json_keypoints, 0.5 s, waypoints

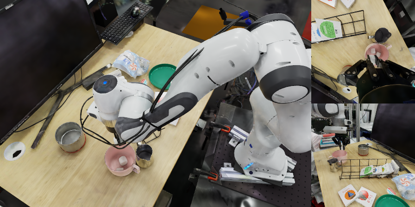R 521 192 155, -1 -1 -100, -67 74 0, 23. Camera 234 560 1030, 21 -54 -82, -93 -36 1
{"arm": {"points": [522.2, 193.0, 274.6, 535.7, 176.1, 154.6, 507.1, 207.6, 154.5]}}

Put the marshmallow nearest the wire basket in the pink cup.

{"arm": {"points": [528.4, 249.7, 232.8, 542.7, 233.5, 112.9, 514.3, 264.5, 112.7]}}
